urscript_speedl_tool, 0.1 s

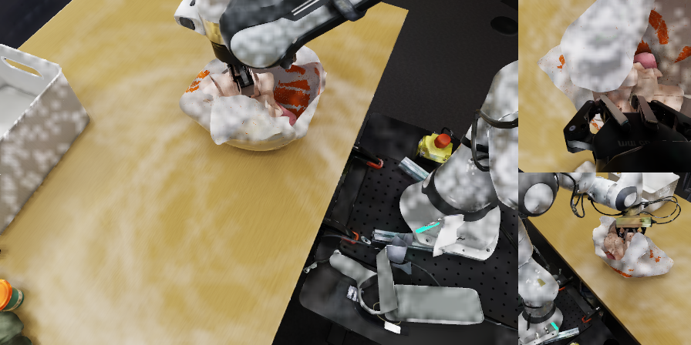R -32 557 493, 8 99 11, 34 8 -94, 53. Camera 658, 1 89 45, 100 -1 0

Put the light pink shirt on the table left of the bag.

speedl(in_tool([0.017, 0.011, -0.092, 0.02, -0.01, -0.18]), a=5)
rq_move(215)
